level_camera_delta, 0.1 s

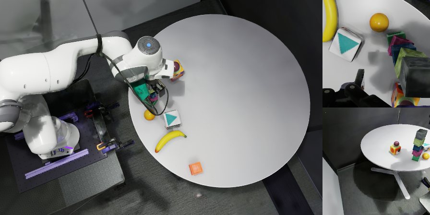R -38 1103 403, -1 100 -4, -64 3 76, 88. Camera 1423, 0 96 27, 100 0 0

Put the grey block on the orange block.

R503496527504493499500
